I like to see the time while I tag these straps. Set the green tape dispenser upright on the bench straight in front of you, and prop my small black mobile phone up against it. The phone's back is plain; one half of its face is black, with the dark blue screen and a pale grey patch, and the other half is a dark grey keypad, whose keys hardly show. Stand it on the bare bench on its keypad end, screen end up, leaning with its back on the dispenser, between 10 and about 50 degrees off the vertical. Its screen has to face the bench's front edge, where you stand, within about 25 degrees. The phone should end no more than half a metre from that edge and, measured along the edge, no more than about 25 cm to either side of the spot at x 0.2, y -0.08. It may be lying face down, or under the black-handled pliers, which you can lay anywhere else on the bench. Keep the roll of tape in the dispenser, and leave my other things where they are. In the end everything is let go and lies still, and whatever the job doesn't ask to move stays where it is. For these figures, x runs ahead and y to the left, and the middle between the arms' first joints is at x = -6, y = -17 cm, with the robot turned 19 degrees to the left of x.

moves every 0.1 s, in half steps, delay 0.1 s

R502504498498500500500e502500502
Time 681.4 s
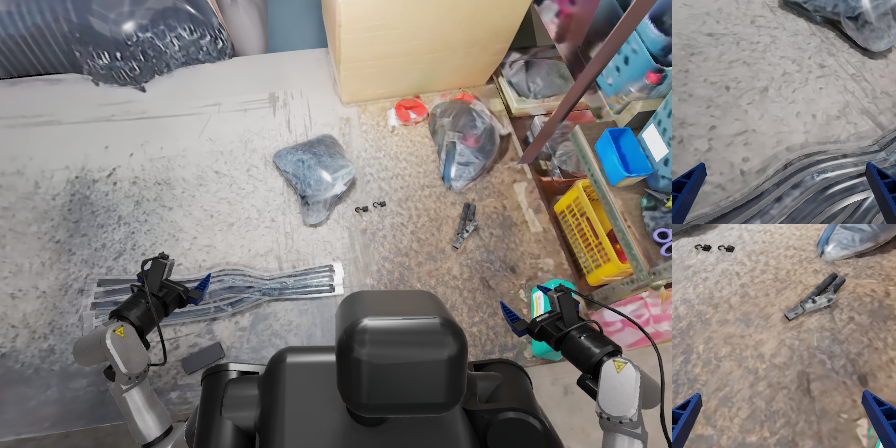C564 R615752323467559573592502540103e611706212 L410755341530558575593497465102e423737238

R509514493490504501500e507500505
R521528486480508500500e513500513
R532536481472510499500e520500518
R546540477468516497500e525498524
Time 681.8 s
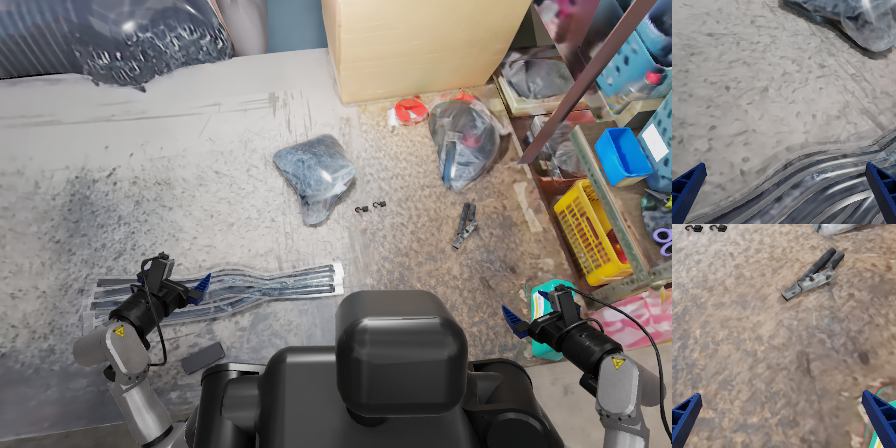C564 R618757320469567568593507535103e613705214 L410755341530558575593497465102e423737238

R562538474465522495500e527496525
R571534469463528494500e527496527
R579526468465532492500e527496529
R579518470469534489500e525496528
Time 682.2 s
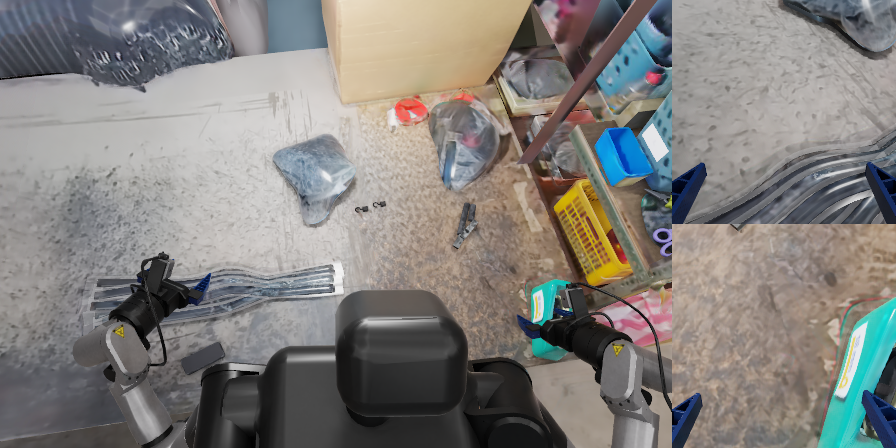C564 R631765313483584551598511515103e618705219 L410755341530558575593497465102e423737238

R580510474473534487500e523494526
R568500479481530488500e520494522
R553496485487524491500e514496517
R531496491491514495500e509498511
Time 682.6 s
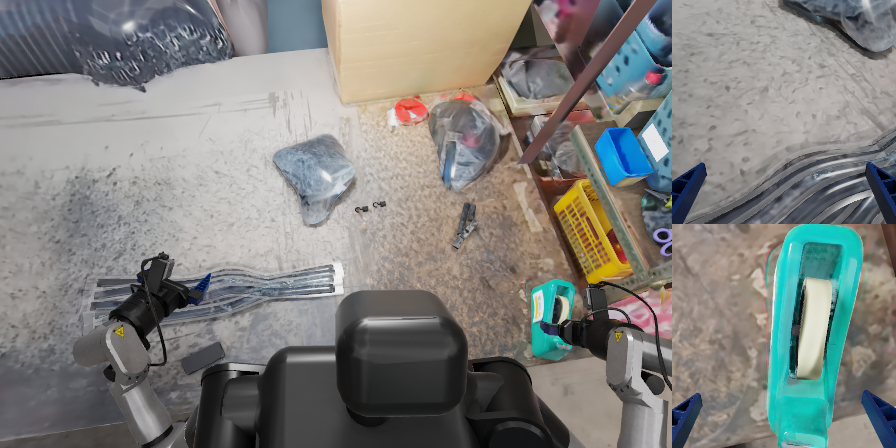C564 R646767307501593536599503489103e622704223 L410755341530558575593497465102e423737238

R514498499498504498500e505500506
R504498502
hold
hold
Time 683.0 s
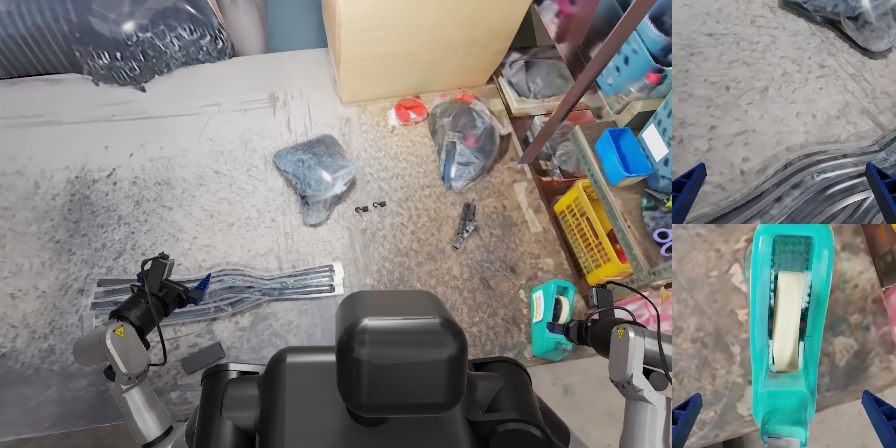C564 R649767306504594534599501486103e623704225 L410755341530558575593497465102e423737238

hold
R503514508500502500500e501508506
R511552527502506502500e502524524
R513596547502506504500e504540544
R509620551e504548556
R501612546498500500500e501542554
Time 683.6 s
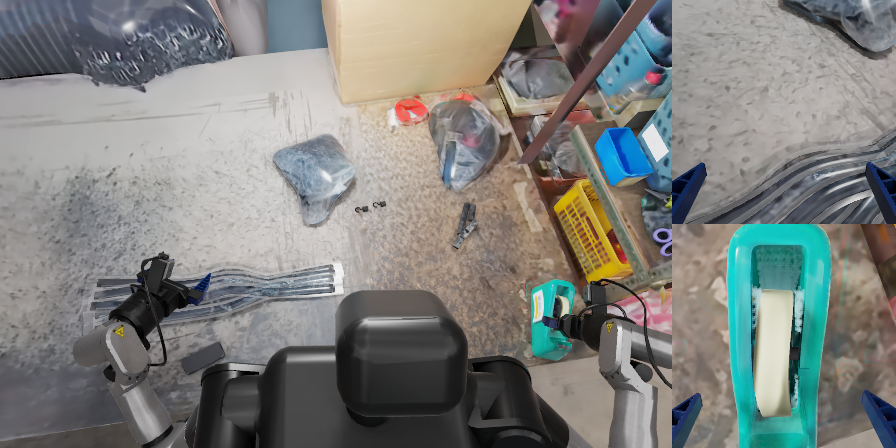C564 R652780313505593535598501482103e623709230 L410755341530558575593497465102e423737238

R497576528e500528538
R495534513e500512518
R498508502
hold
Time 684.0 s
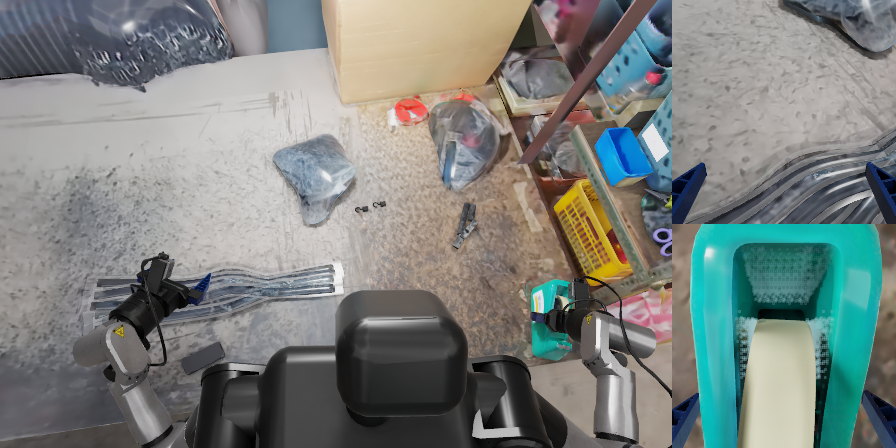C564 R652793318505594534598501482103e624714236 L410755341530558575593497465102e423737238

hold
hold
R500500500498500498460
R500500500498500498460
R498500502500500500460
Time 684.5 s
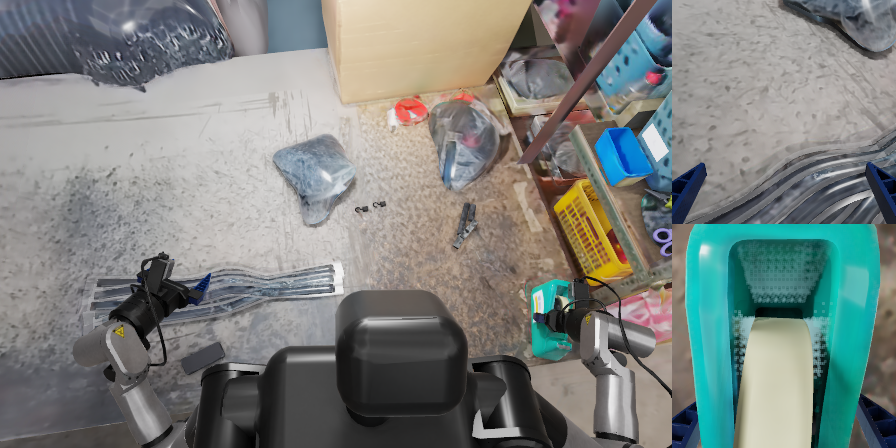C564 R652793318506594534598501482084e624714237 L410755341530558575593497465102e423737238

R500500502500500500460
R500500502500500500460
R500500502500500500460
R500460502
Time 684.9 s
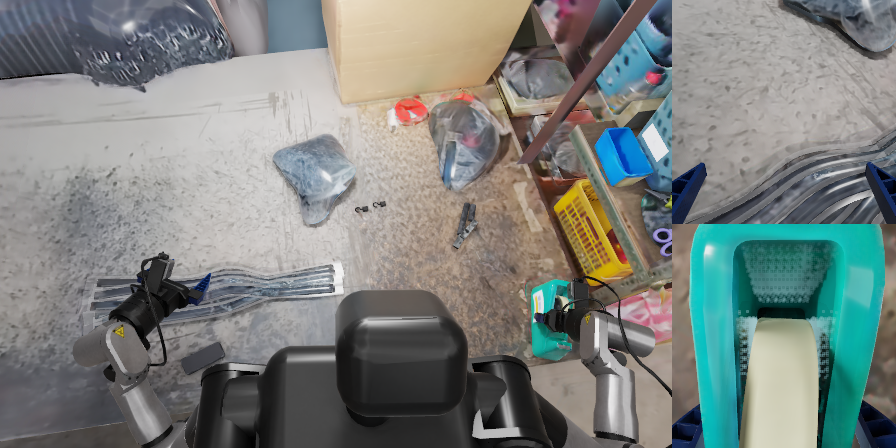C564 R652793318506594533598501482080e624713237 L410755341530558575593497465102e423737238

R500420502
R509434509
R509472507e510480497
R502496500e506488497
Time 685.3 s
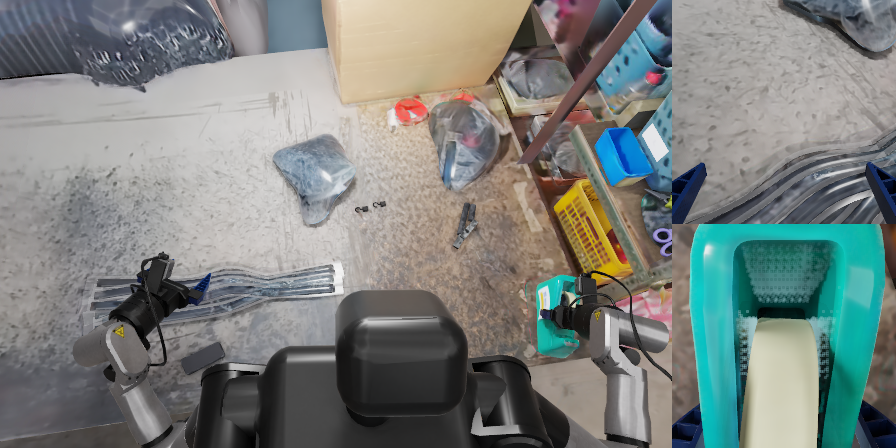C564 R652783318505594533598501482080e626710236 L410755341530558575593497465102e423737238

R502496504
R503494506
R503494506
R503494506
R502496504
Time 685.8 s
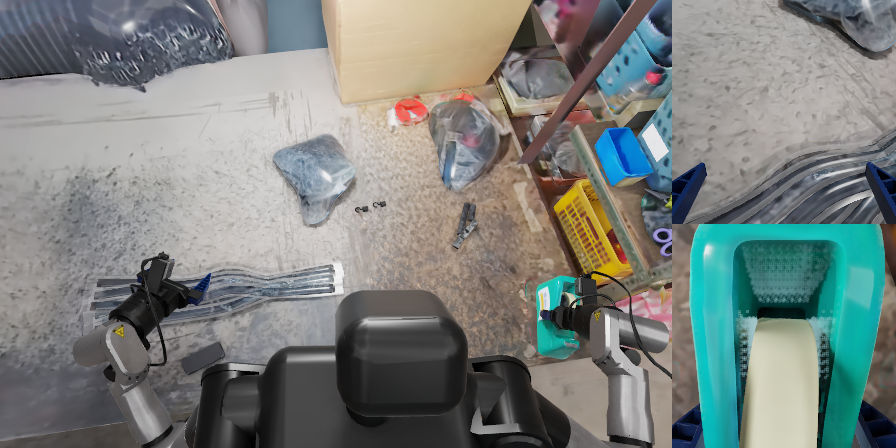C564 R652783318505594533598501482080e626708235 L410755341530558575593497465102e423737238

hold
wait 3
R489502507500496502490e500502504
R459506530500486504490e502508518
R413512557501472508490e506516536
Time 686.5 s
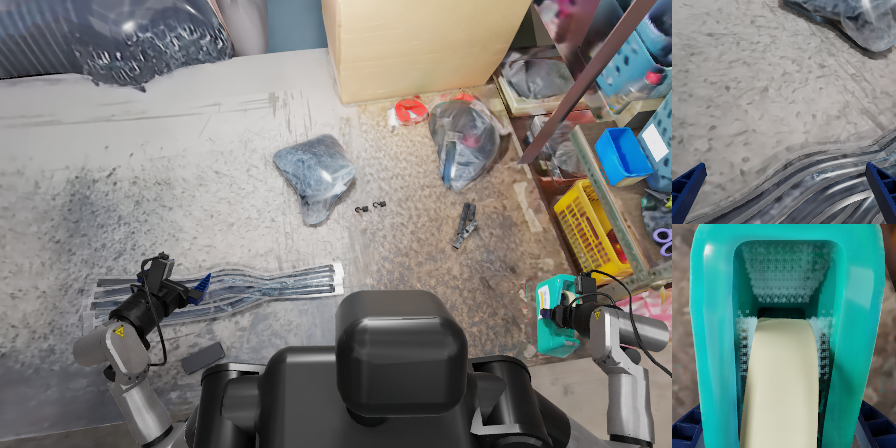C564 R650783319504594534599501484080e627709237 L410755341530558575593497465102e423737238

R373512579503458510490e505522554
R340508589503446512490e505524570
R318500587503438512490e504522582
R307490578505432510490e503516592
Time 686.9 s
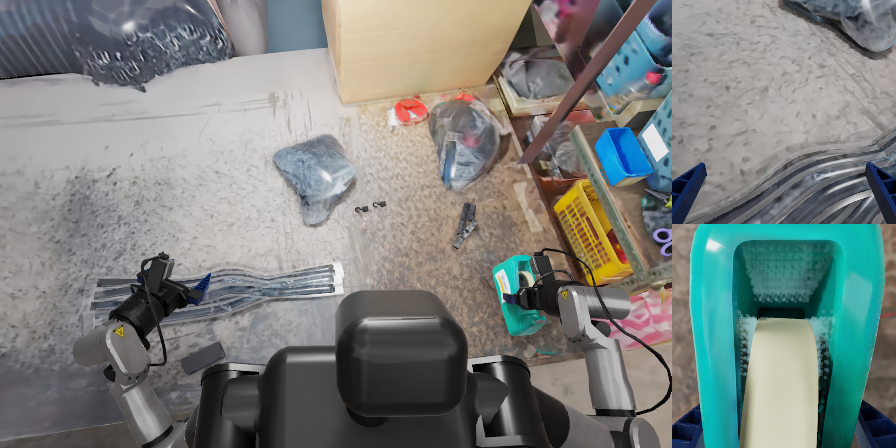C564 R624785335487593534598508516080e628713248 L410755341530558575593497465102e423737238

R307480560507428505490e500510597
R315474539504426502490e496502599
R333472519504428498490e494494599
R358474504505432493490e493486591
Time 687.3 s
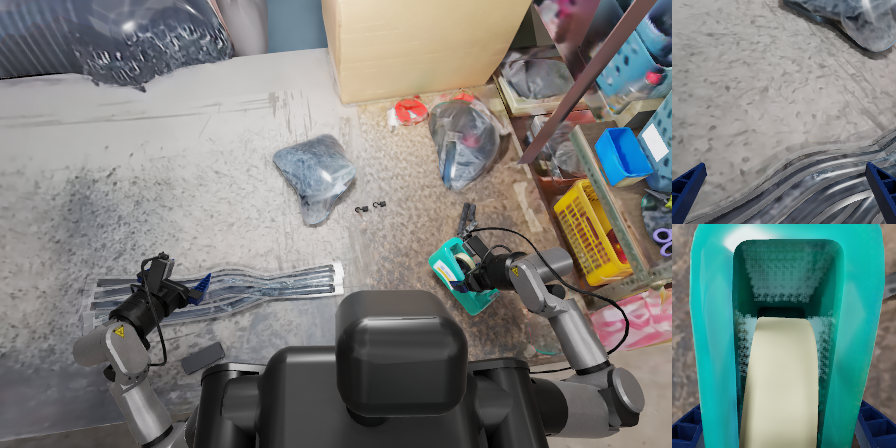C564 R587781345469592525577509563079e628714267 L410755341530558575593497465102e423737238

R382478490505436491490e490482581
R408480483503444490490e489480569
R434484483503456490490e490478557
R456490484501468492490e494482541
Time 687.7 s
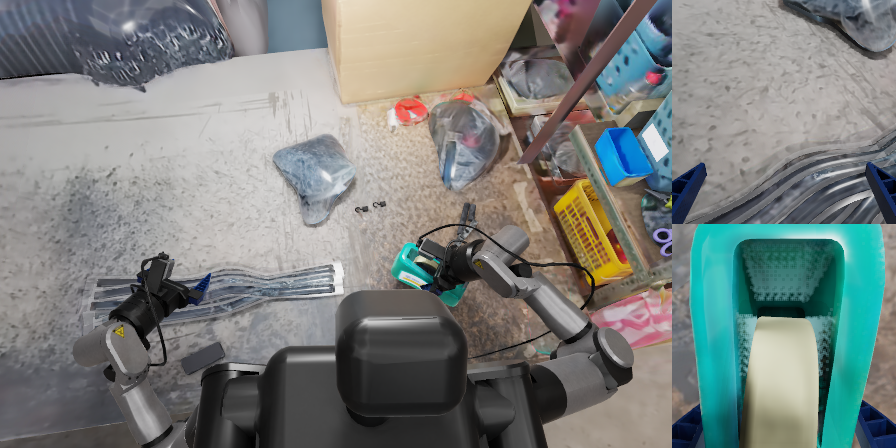C564 R565776344467593514545502589079e626711282 L410755341530558575593497465102e423737238

R477496488500480496490e496490522
R491500495500492498490e499496508
R498500496
R496500496
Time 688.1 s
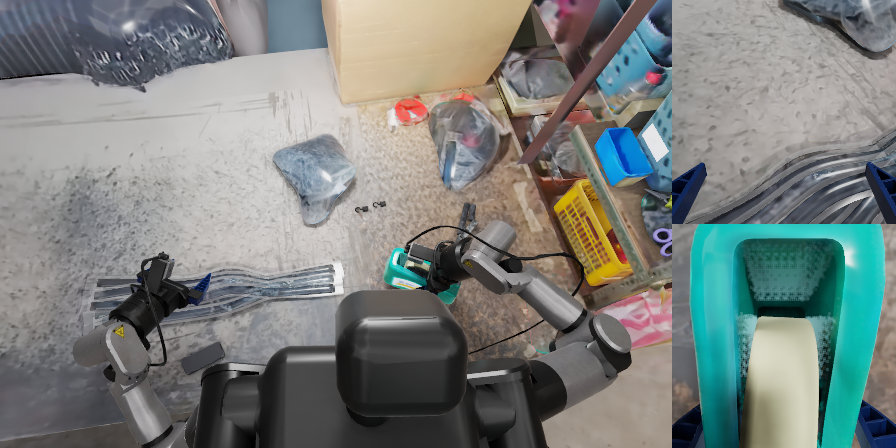C564 R561775342468594511534500594079e625708287 L410755341530558575593497465102e423737238

R496502496
R498502496
R498502496
R498502498
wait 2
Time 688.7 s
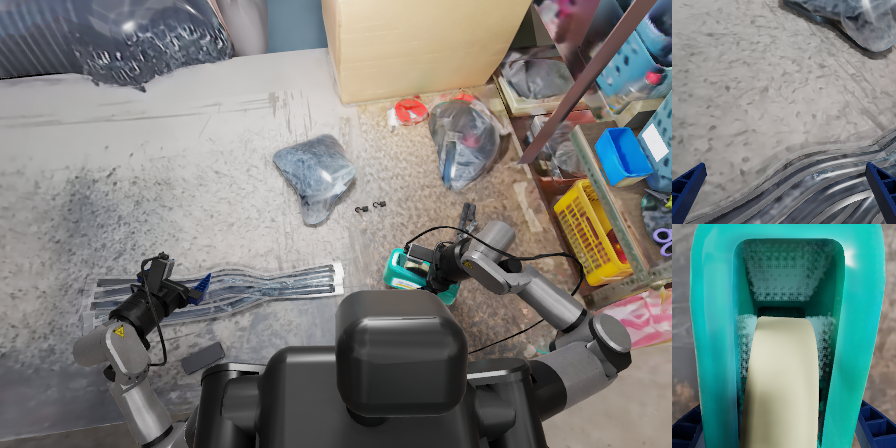C564 R561775342468594511534501594079e625708288 L410755341530558575593497465102e423737238

hold
R490508503500496502490e495504507
R465530512498486504490e478516524
R438554518498476504490e457526547
R424564520500470500490e444528558
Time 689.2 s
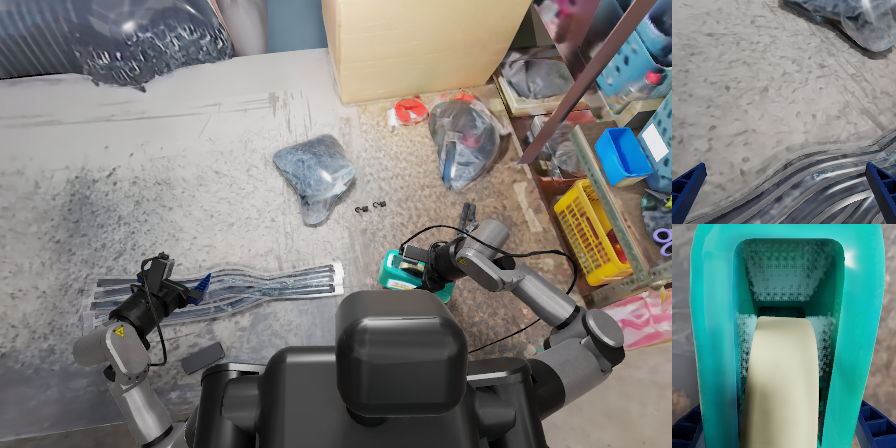C564 R556780343466594508526502596079e622710291 L410755341530558575593497465102e423737238

R429560515502472498490e445522554
R451540511502480498490e462512538
R481516506500492498490e482504518
R498502504
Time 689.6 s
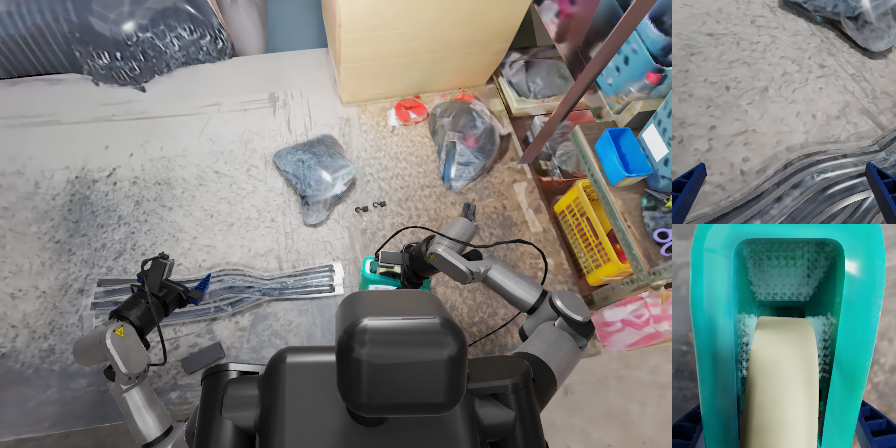C564 R545790346466594503510501600079e613714299 L410755341530558575593497465102e423737238

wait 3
R500502500
R500506500
R500508500
R500506498e507486505
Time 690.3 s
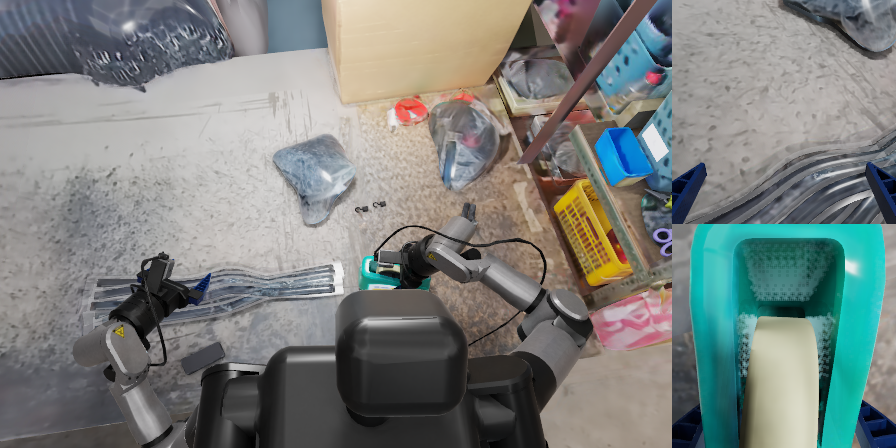C564 R545790346466594503510501600079e613714300 L410755341530558575593497465102e423737238

R500506498e507484507
R502506502
R500506500
R500504500
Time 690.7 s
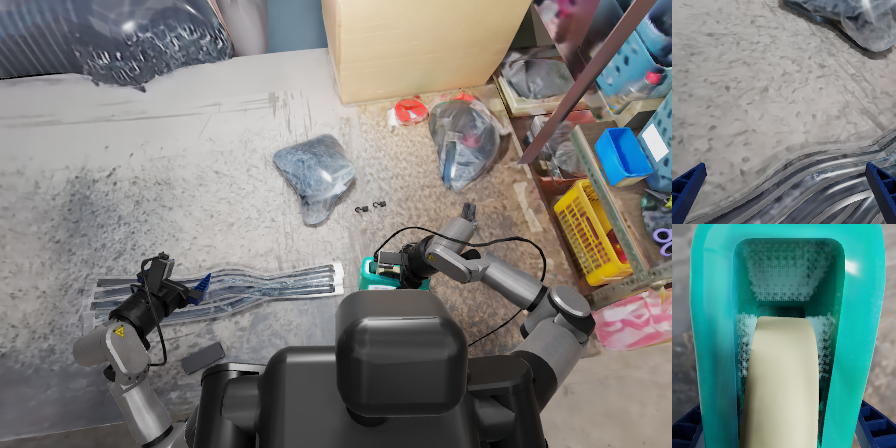C564 R545792346466594502510501600079e613713301 L410755341530558575593497465102e423737238

R498504500
R498506500
R498506498e504490504
R500506498e504488504
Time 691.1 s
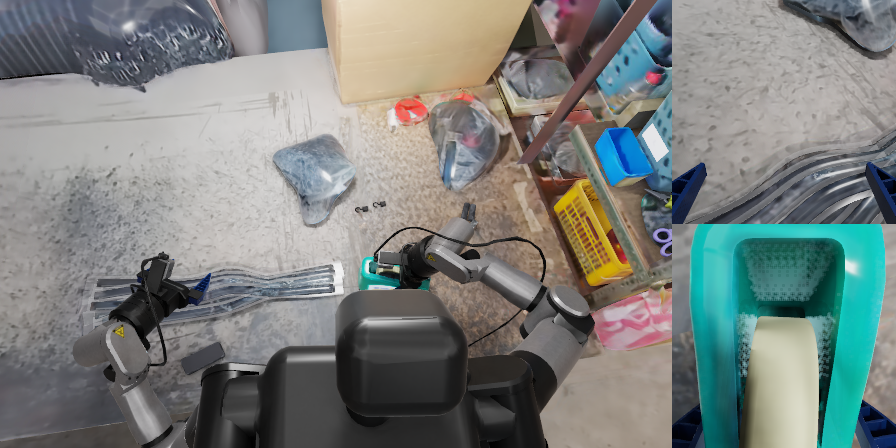C564 R544792346466594503510501600079e613713301 L410755341530558575593497465102e423737238

R502504500
hold
R500502502
R500504502
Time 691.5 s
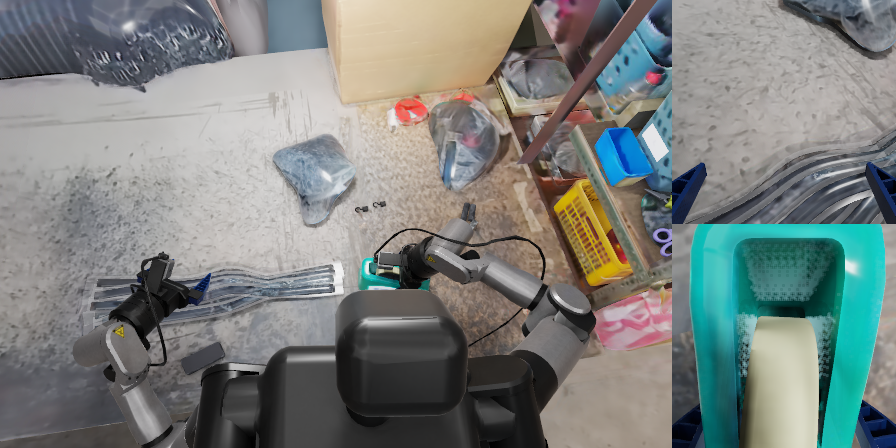C564 R545793346466594502510501600079e614712302 L410755341530558575593497465102e423737238

hold
R498504500
R498504500
R498504498
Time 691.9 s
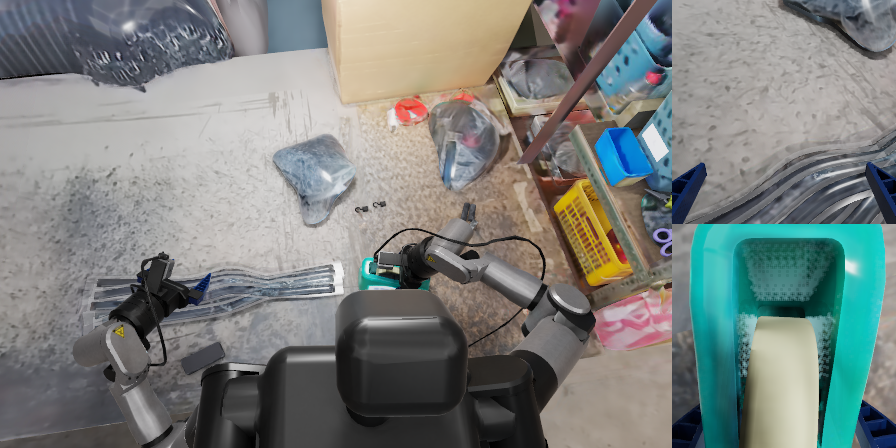C564 R545794346466594503510501600079e613712302 L410755341530558575593497465102e423737238

R498504498
R500504498500498502524
R500502498500498502524
R500500500500500500519
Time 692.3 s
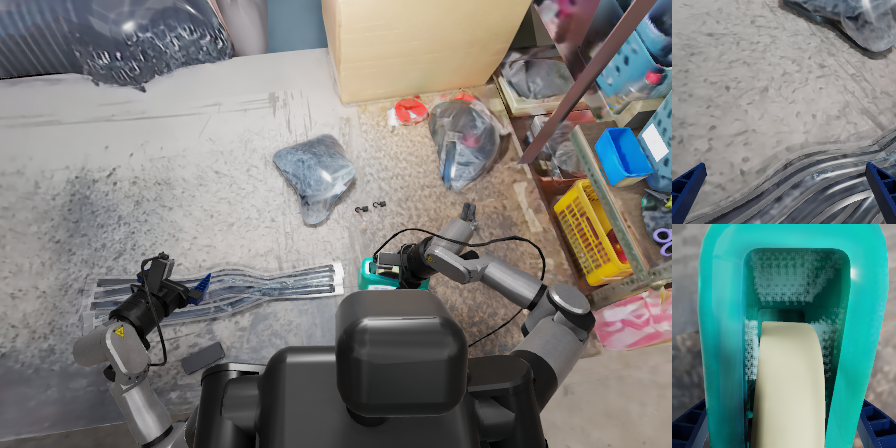C564 R544793347465594503509500600091e613712302 L410755341530558575593497465102e423737238

R500500500
hold
R502504496
R503506494
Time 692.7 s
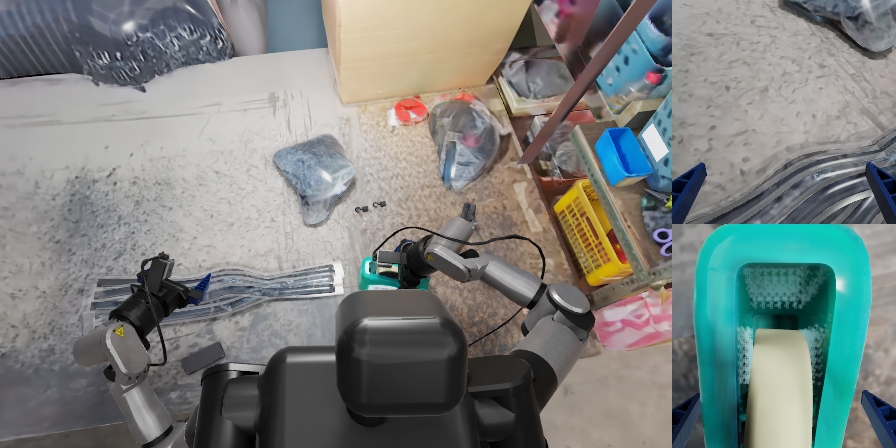C564 R543792348465594504509499600102e613711302 L410755341530558575593497465102e423737238

R503506494
R503464494
R503424492
R502400500
R502402498
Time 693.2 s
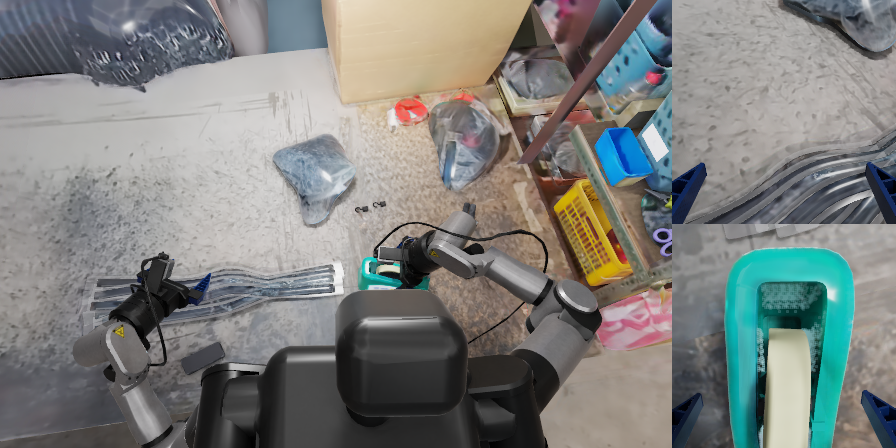C564 R543782346465594502509501600102e615707303 L410755341530558575593497465102e423737238

R502402500e522430514
R502402500e520422516
R506444503
R504486502
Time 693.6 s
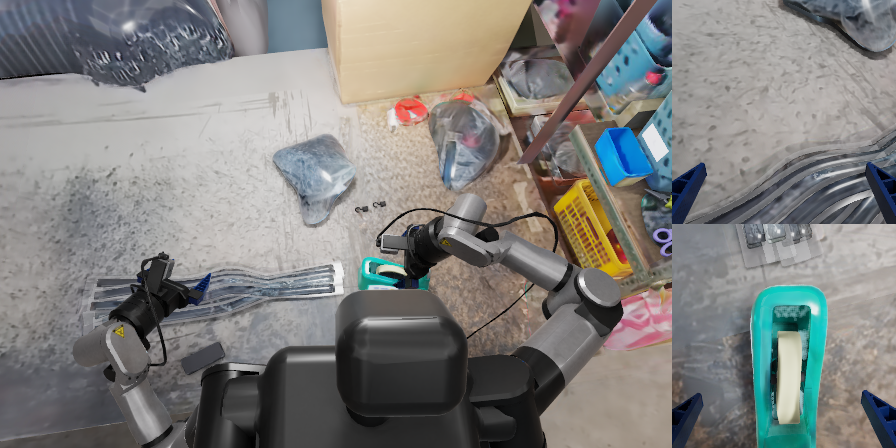C564 R543763346465594503509500600102e619695306 L410755341530558575593497465102e423737238

R504504496
R504504496
R504504498
R504504498
R504502498
hold
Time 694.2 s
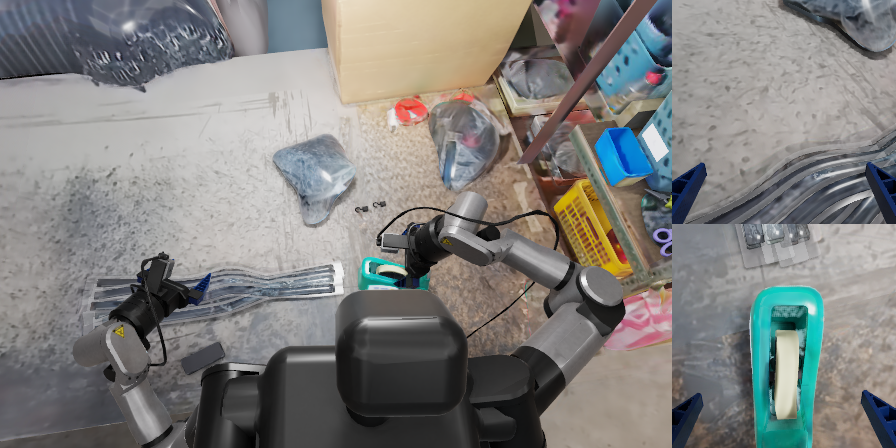C564 R543762346465594503509500600102e619694306 L410755341530558575593497465102e423736238

hold
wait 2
L500506496496502504500e494494497
L501520486487508515500e476478486
L501540472477516528500e455456474
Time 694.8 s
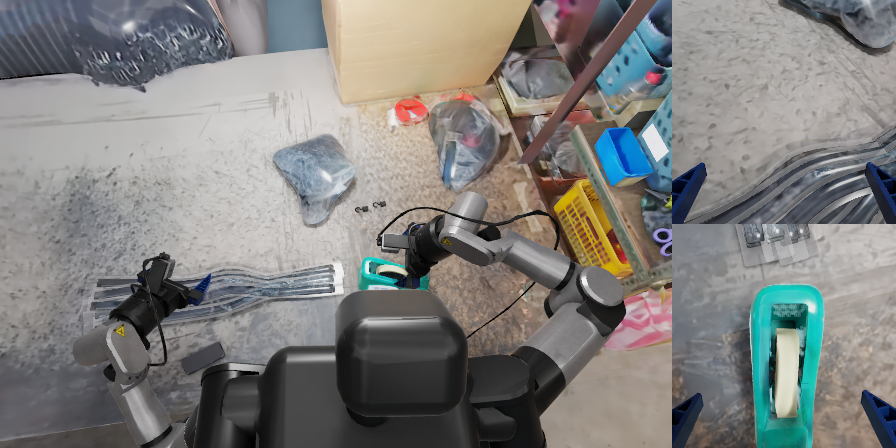C564 R544762346465594503509500600102e619694306 L410756341530561573593499463102e421735237

L501562452466524540500e440434468
L503580427458532544500e432414467
L506590403453540547500e431398471
L506596379448544543500e434390483
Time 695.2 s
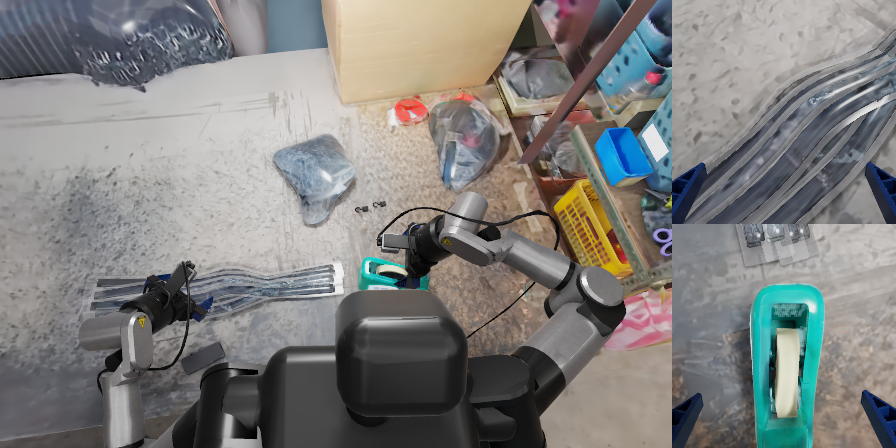C564 R544762346465594503509500600102e619694306 L410769329520584550582513444102e409721232

L506590363448544538500e443390494
L503578355449542531500e454396505
L502560361456536525500e465412514
L498542386465528516500e477432512
